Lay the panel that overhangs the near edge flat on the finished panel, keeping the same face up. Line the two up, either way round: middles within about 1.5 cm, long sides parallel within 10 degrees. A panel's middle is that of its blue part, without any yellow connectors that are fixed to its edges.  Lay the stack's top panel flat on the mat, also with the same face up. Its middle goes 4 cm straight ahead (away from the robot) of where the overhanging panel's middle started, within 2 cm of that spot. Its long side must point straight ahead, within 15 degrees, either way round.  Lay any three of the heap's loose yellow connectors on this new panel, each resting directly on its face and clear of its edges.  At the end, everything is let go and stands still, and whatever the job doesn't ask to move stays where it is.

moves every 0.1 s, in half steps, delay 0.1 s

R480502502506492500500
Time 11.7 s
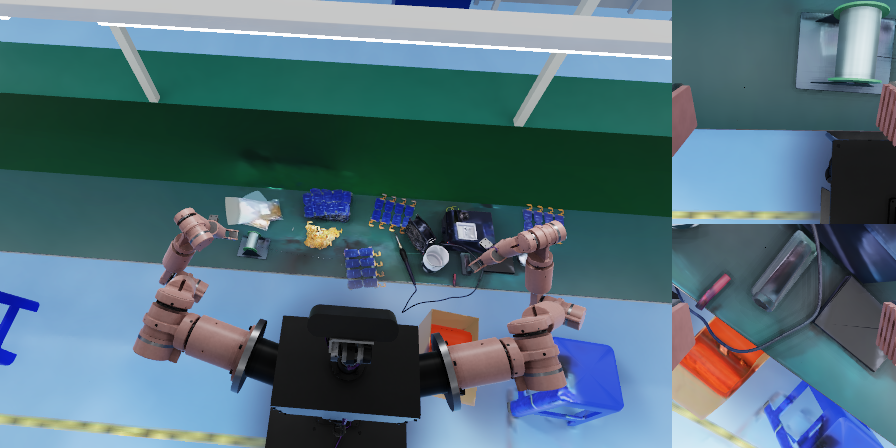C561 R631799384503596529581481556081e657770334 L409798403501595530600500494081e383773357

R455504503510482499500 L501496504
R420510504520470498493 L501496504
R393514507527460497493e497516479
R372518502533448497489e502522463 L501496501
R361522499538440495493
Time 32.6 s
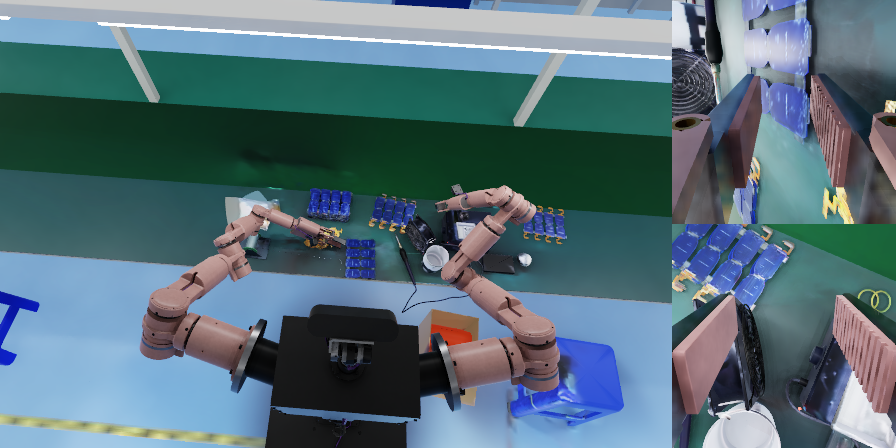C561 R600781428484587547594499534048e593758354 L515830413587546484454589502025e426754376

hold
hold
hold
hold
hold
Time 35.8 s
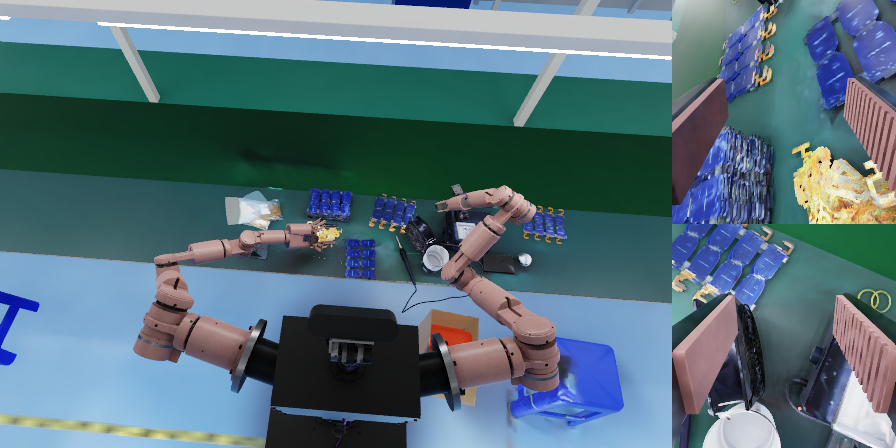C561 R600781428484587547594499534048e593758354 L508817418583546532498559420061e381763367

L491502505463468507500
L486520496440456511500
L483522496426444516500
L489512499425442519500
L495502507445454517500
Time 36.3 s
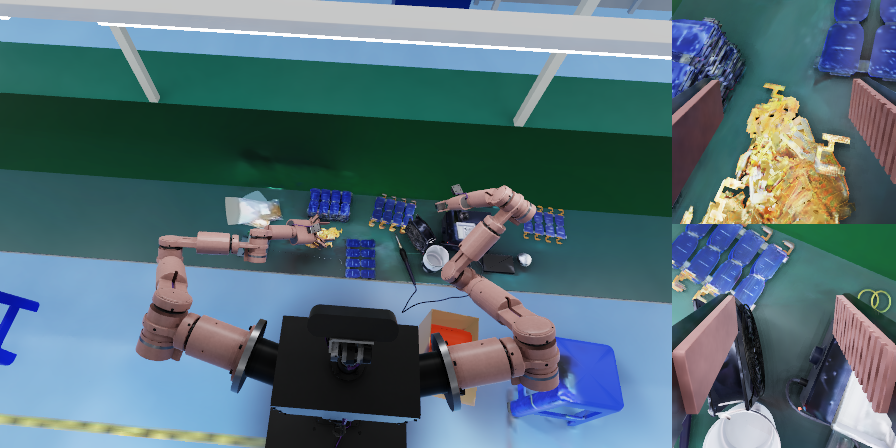C561 R600781428484587547594499534048e593758354 L503820420560573533535514407061e388754375

L498500510461464516500e574484522
L501516507478480509500e547524498
L510528499494496500500
L500524497
L500506497e502512493
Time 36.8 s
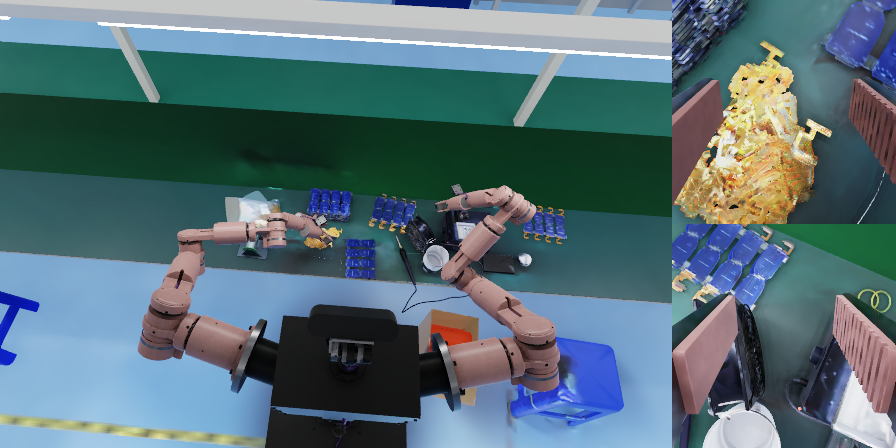C561 R600781428484587547594499534048e593758354 L502824422549582528550500413061e399753378

Le502510496
hold
hold
hold
L495508491508518503489
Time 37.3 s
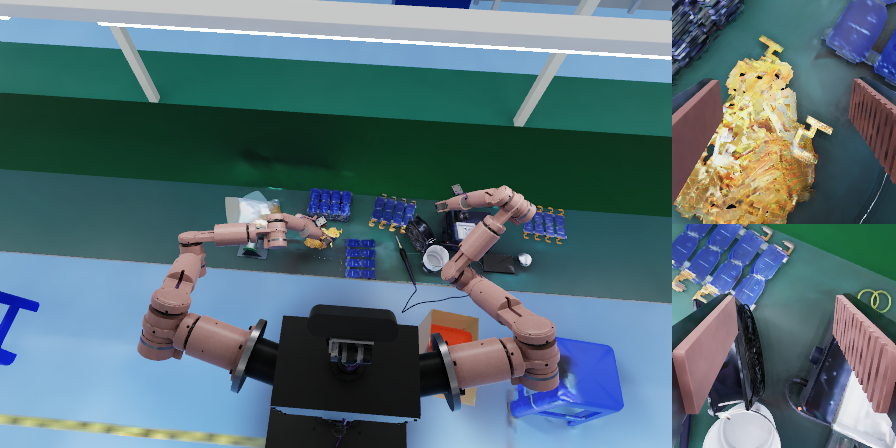C561 R600781428484587547594499534048e593758354 L502824422549582528550500413061e398755377

L491518481517534507489
L483526475521542508477e471522483
L483528472525550507484e470528479
L490536480515532505487
L491540490507514505500
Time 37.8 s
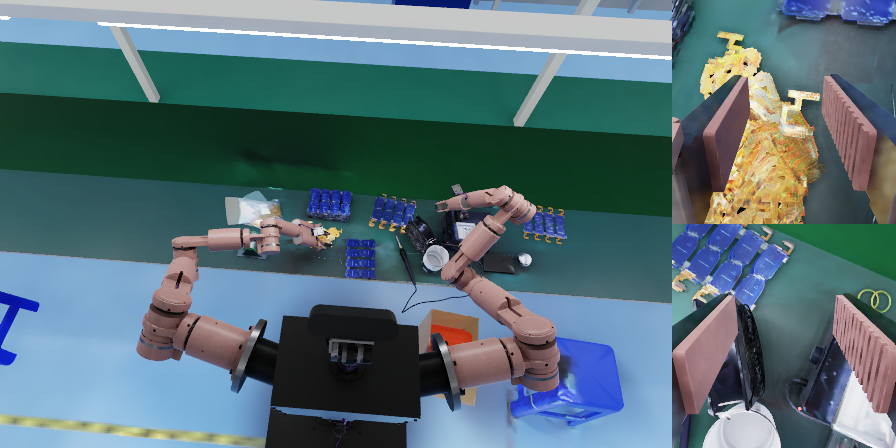C561 R600781428484587547594499534048e593758354 L500830416554580524515519403035e394758375

L497524494504506502500e501526483
L499508499e501520486
hold
hold
hold
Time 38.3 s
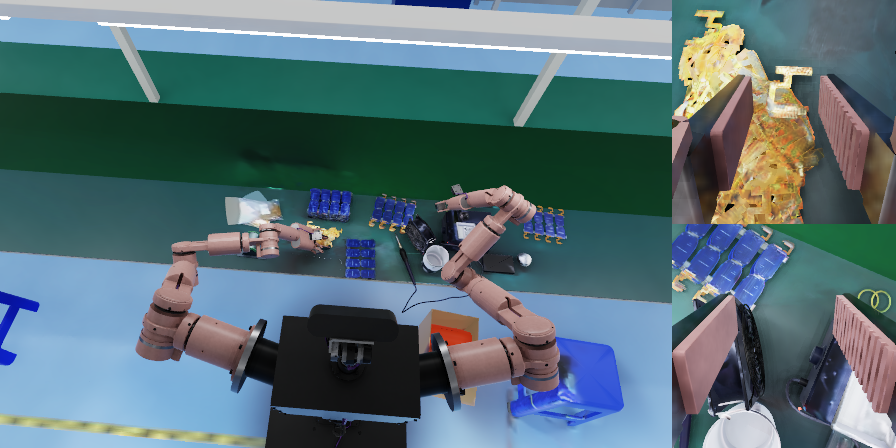C561 R600781428484587547594499534048e593758354 L499834416554581524512521403033e393762372

L501502499
L501506499
L500504500500500500483
L500502500500500500483e503516489
L500500500500500500489e503516489
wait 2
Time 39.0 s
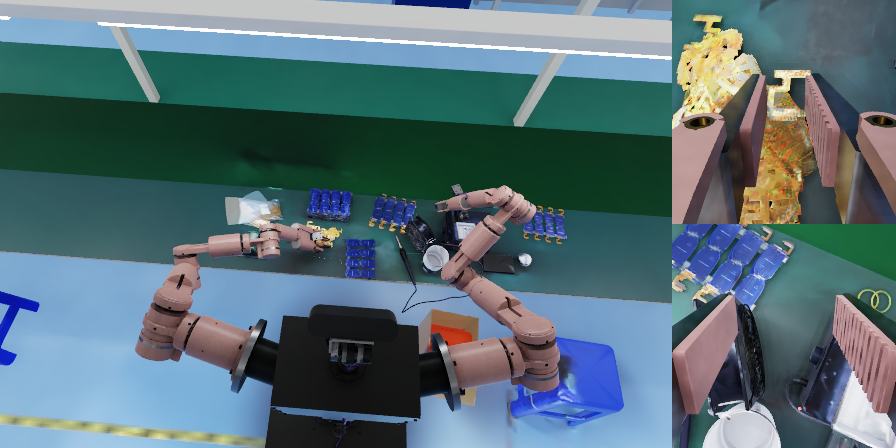C561 R600781428484587547594499534048e593758354 L499834415554580524512521403019e393763371

hold
L500490500
L500480500
L500470500e505512490
L500460500e508516490
L504474499
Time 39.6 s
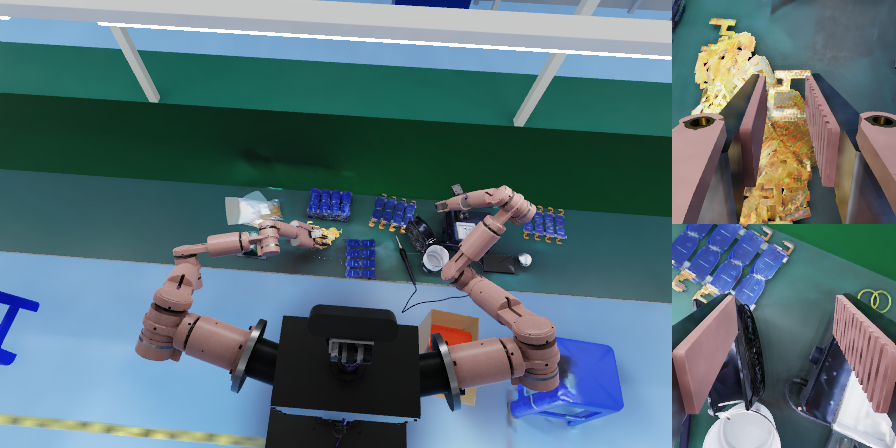C561 R600781428484587547594499534048e593758354 L499828416554581524512521403019e394764371

L501492501
hold
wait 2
L509500498
L514498495497500500500
L524496494494498500500
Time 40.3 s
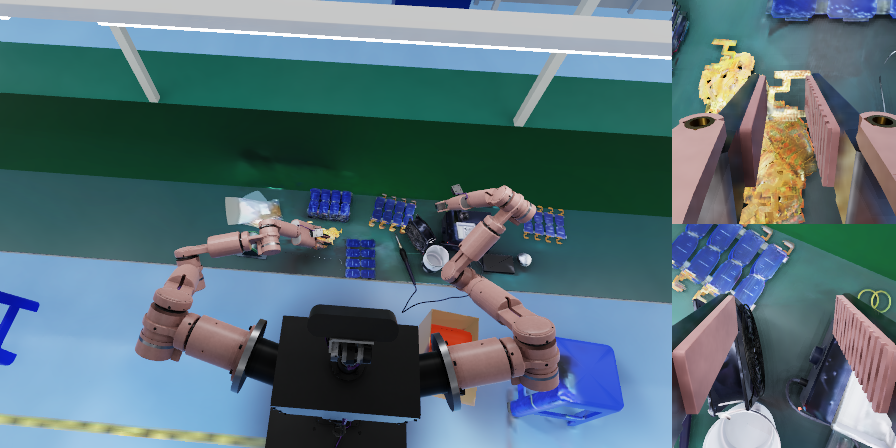C561 R600781428484587547594499534048e593758354 L501827415555580524512521403019e396765370

L533494495494498500500e540516494
L541490492493498498500e546518491
L547490490492498497500
L549492488493498498500
L547492490493498498500
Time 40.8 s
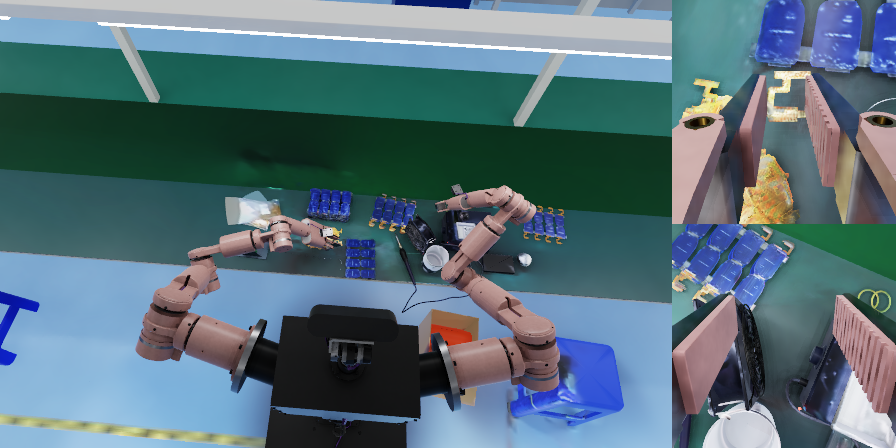C561 R600781428484587547594499534048e593758354 L511825413555581520514514402019e407766370

L549496491493498498500
L549498491493498498500e551504491
L547500490493498498500e552506488
L549504488493498498500
L549508488493498498500
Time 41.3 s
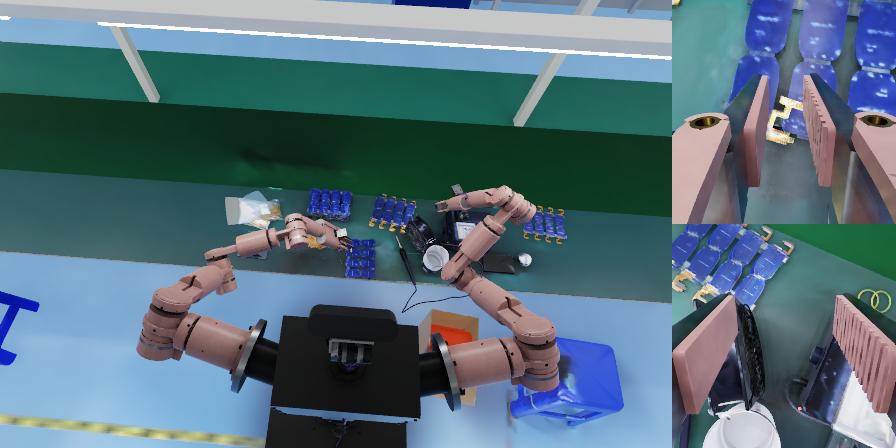C561 R600781428484587547594499534048e593758354 L523826410555582515516507402017e418766370

L547508490493498498500
L500500500500500500500
L500500500500500500500
L507506499
L507502496
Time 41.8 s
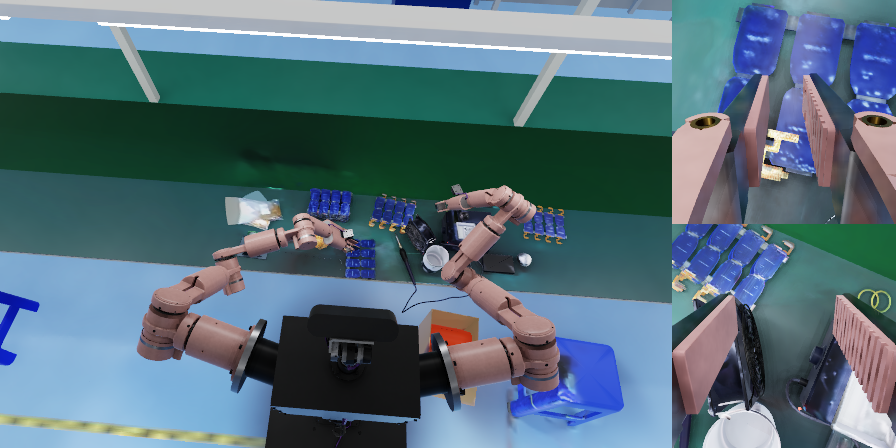C561 R600781428484587547594499534048e593758354 L527828409555583514518505402017e423765369

hold
hold
hold
L486502502497510500516
L469506504496520498516
L456512510494526500515
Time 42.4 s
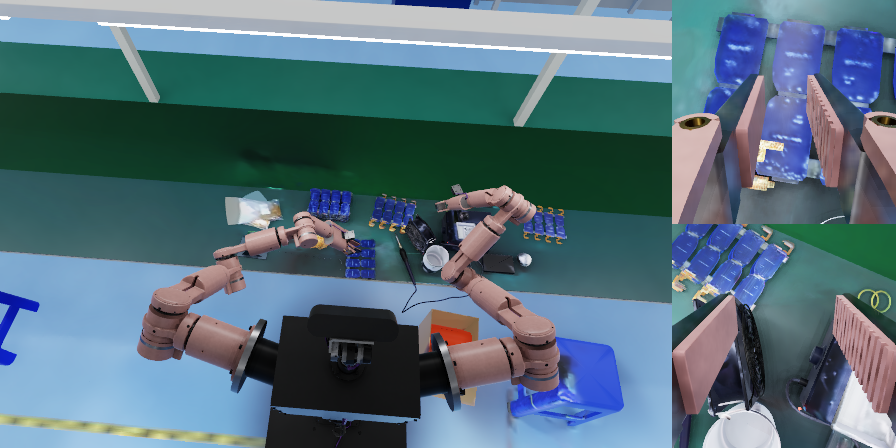C561 R600781428484587547594499534048e593758354 L526827408557582507508503400030e423764371

L450518510493530501506
L468520510496516498500
L490522507
L497518500
L500506500
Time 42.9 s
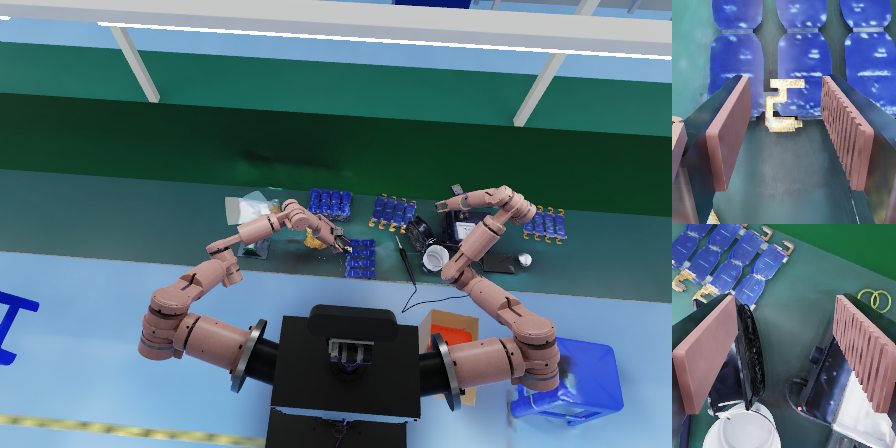C561 R600781428484587547594499534048e593758354 L518833411557582497496500400035e419761373

hold
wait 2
L497508500500500500496
L493516501
L494514500
L497512500
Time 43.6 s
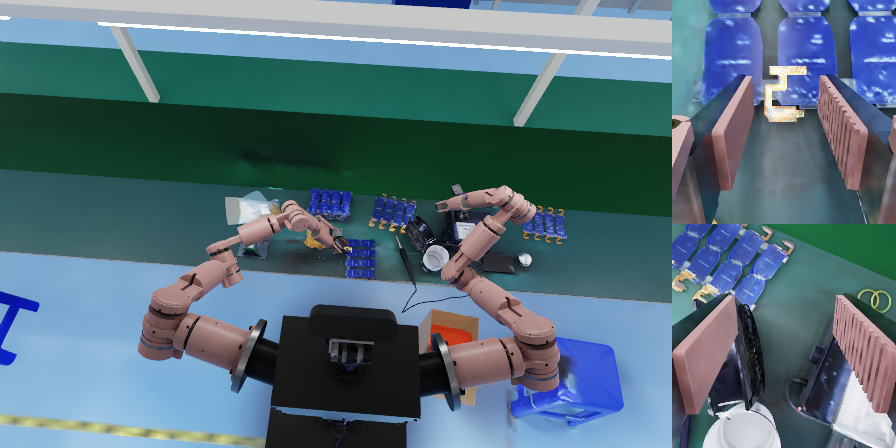C561 R600781428484587547594499534048e593758354 L518835410557582497495500400032e419761373

L500506500
hold
L500500500500500500484
L499500501500500500484
L499500499499500501489
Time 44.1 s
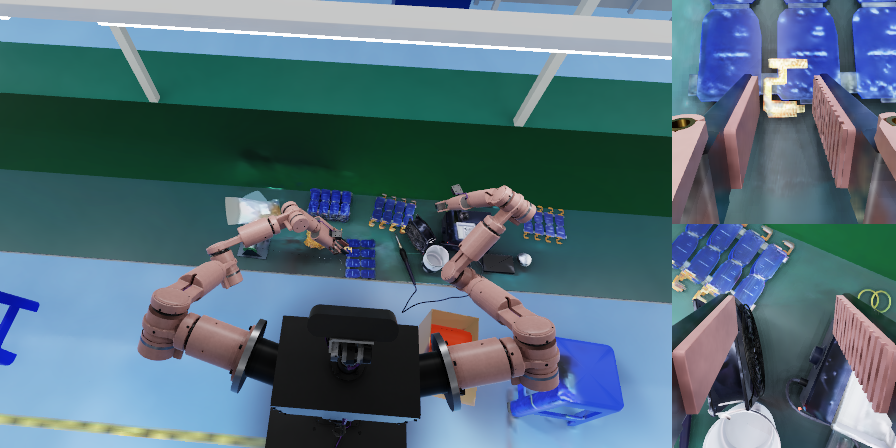C561 R600781428484587547594499534048e593758354 L518836410557582497495500400020e419762373

L500500500
hold
hold
L499494499500500500507
L500488500
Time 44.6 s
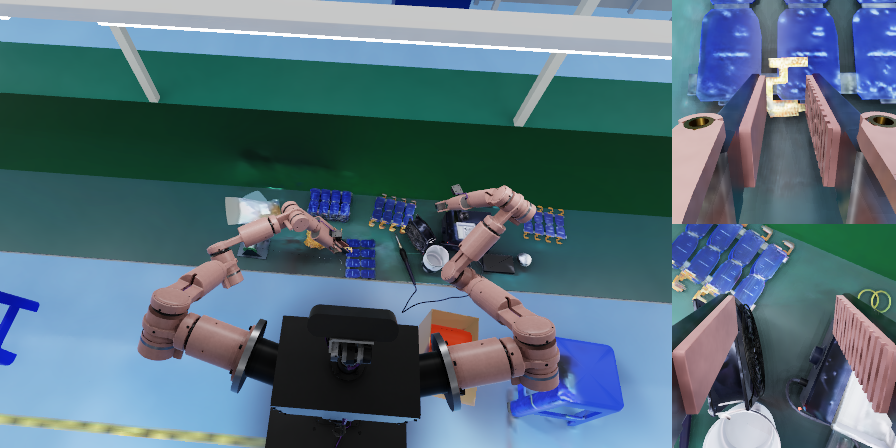C561 R600781428484587547594499534048e593758354 L518835410557582497496499400020e420761373

L500480500
L500474500
L500484503
L500496503
hold
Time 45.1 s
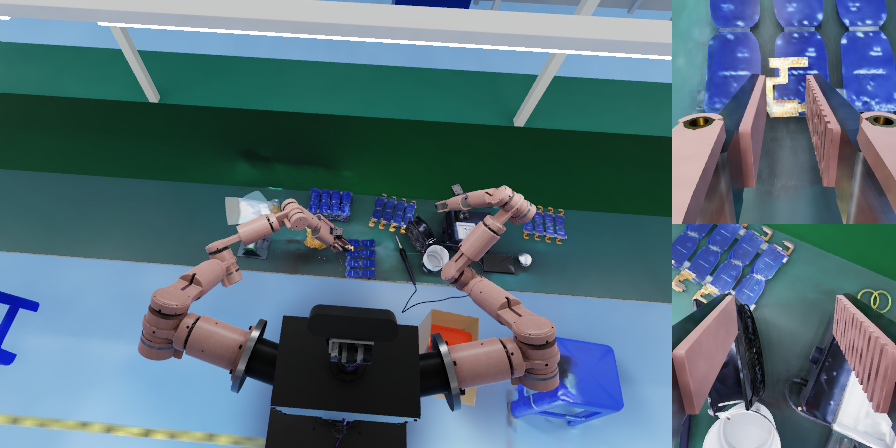C561 R600781428484587547594499534048e593758354 L519831410558582497495499400020e419761373

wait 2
L510500493
L520500490
L529504487
L535506485
L522512488
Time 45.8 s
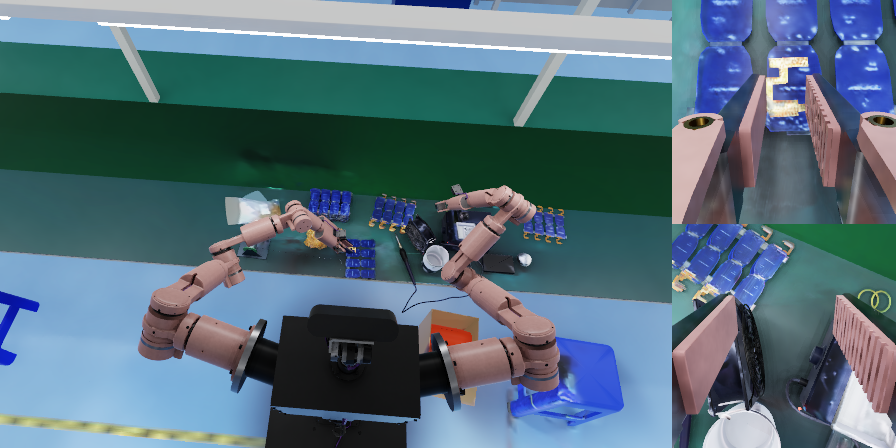C561 R600781428484587547594499534048e593758354 L523832408557582497495499400020e422761373

L509518495
L501512499500500500514
L501504499500500500511
L500500500500500500508
hold
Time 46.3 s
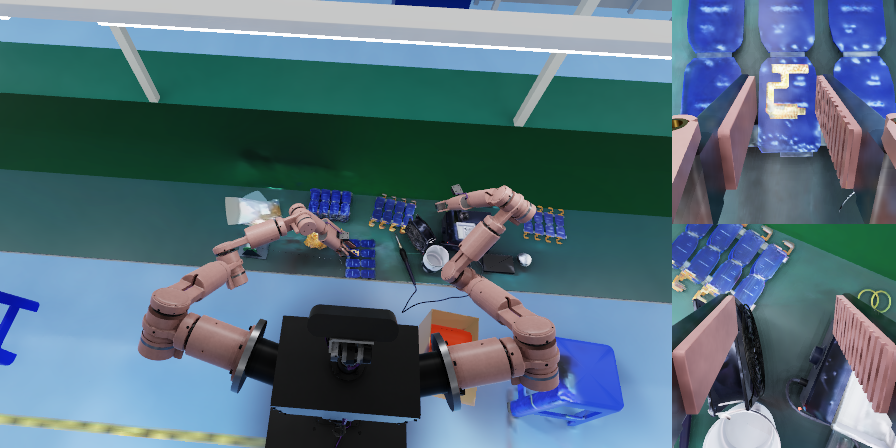C561 R600781428484587547594499534048e593758354 L524834407557582497496499400030e424761372

hold
hold
L498480504501492501500
L495458507501486501500
L489458521504460502508
L483464537506434503508
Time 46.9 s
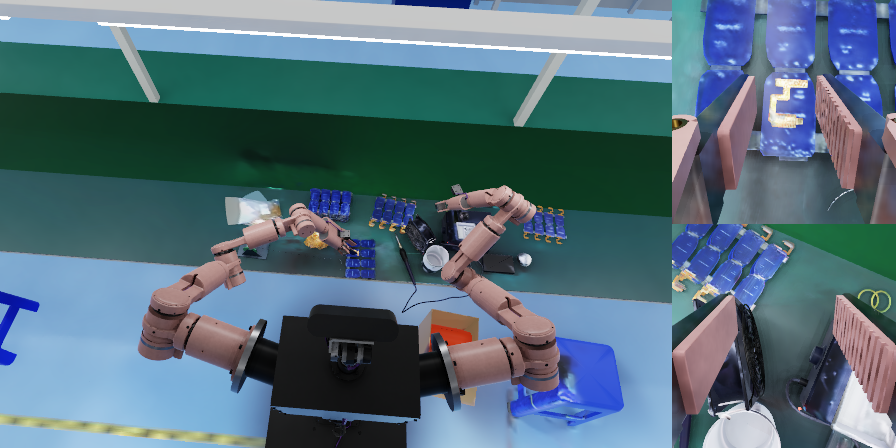C561 R600781428484587547594499534048e593758354 L524827410556583508513500401032e424763371

L477470537507424505512
L478470541507420505508
L481480539506420503507
L481490539506418503500
L481498536505418506500e610496449
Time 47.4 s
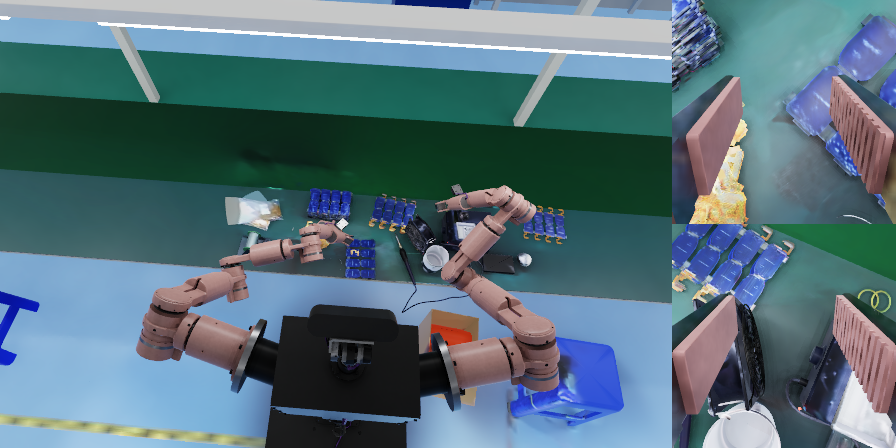C561 R600781428484587547594499534048e593758354 L516822423529583547579507439045e433767363

L484502536505420506500e620468454
L486504529504430504500
L489500526506442503500
L496514514504470502500
L503528503
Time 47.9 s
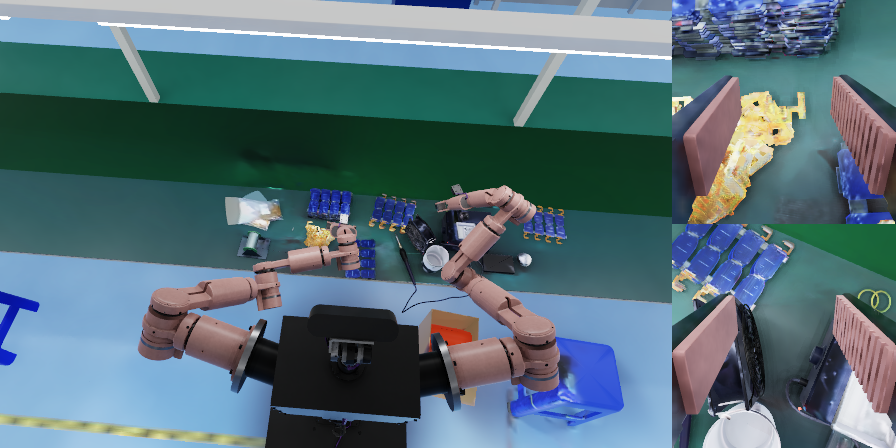C561 R600781428484587547594499534048e593758354 L513824430495581558599512491045e455759356

L501520499e497496508
L497506500e495494510
L498498504
hold
hold
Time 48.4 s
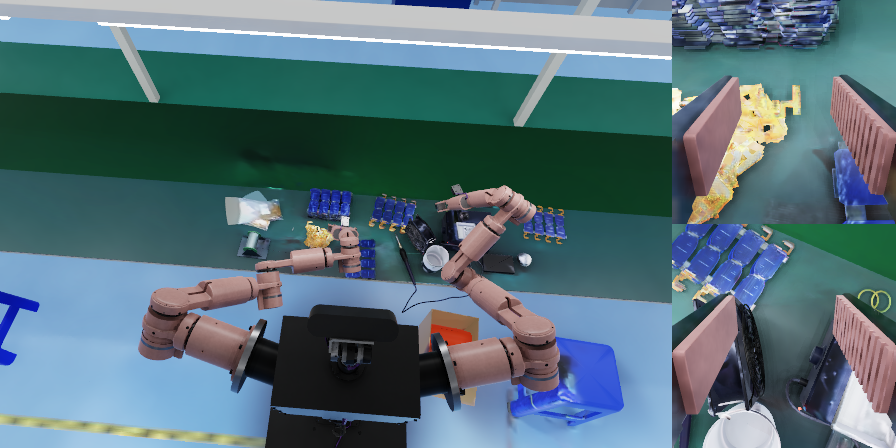C561 R600781428484587547594499534048e593758354 L512827429495581558599513491045e457757356

hold
L493514517
L487530530
L487538525
L492538512499498501500e514482501
L497520503
L500502503
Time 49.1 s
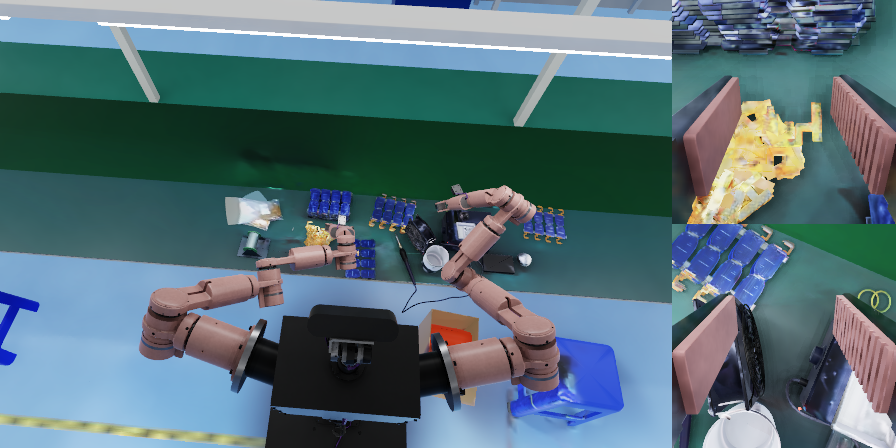C561 R600781428484587547594499534048e593758354 L509836435493582557599513492045e458754357

hold
hold
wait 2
L503504497500500500495
L504508496500500500495
L501504499500500500482
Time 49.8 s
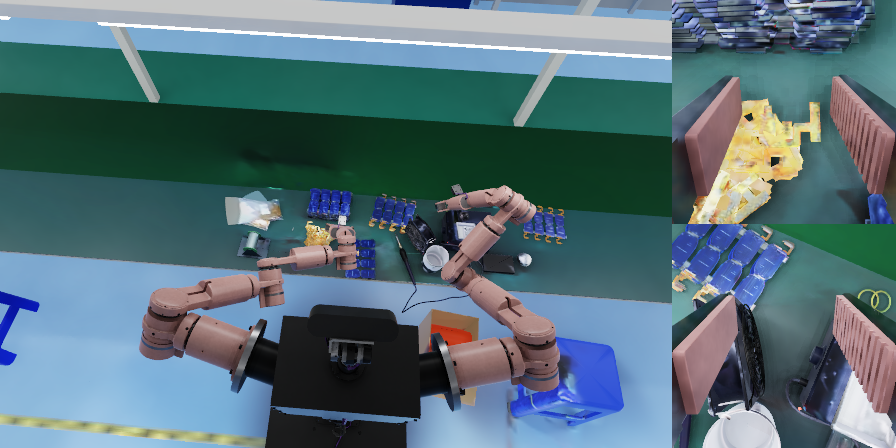C561 R600781428484587547594499534048e593758354 L510836435494582558599513492042e459754357

L500502500500500500485
L500500500500500500490
hold
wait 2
L500490500
L500480500
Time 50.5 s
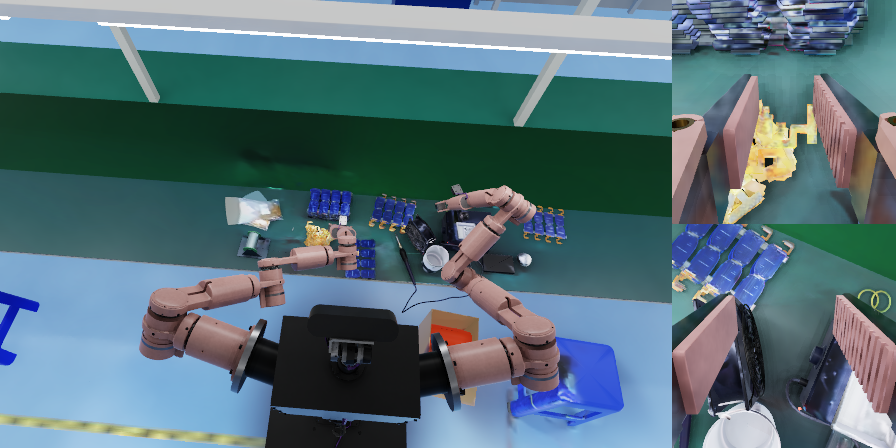C561 R600781428484587547594499534048e593758354 L511835434494582558599513492027e459753357

L500470500
L500462500
L501476501
L499494501
hold
